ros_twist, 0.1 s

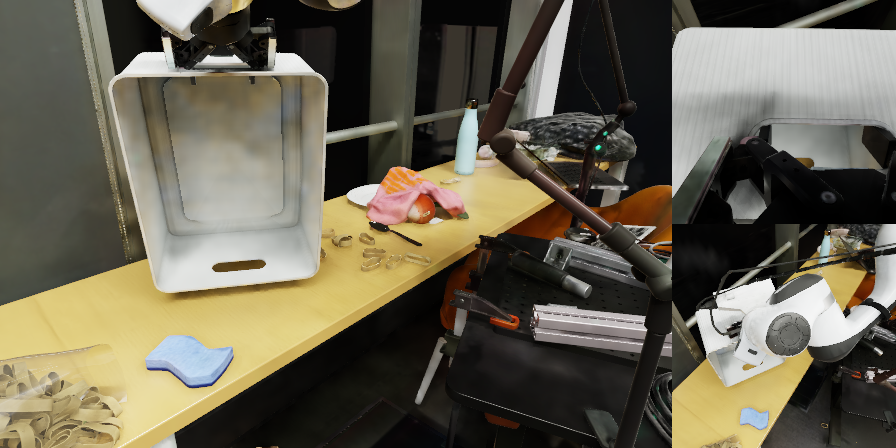R 701 270 384, 52 -57 -63, -74 -67 -1, 80. Camera 231 794 430, 44 -82 -38, -88 -47 0

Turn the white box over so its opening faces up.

twist: {linear: {x: -0.054, y: -0.093, z: -0.014}, angular: {x: 0.33, y: 0.23, z: -0.61}}
gripper: {position: 0.089}
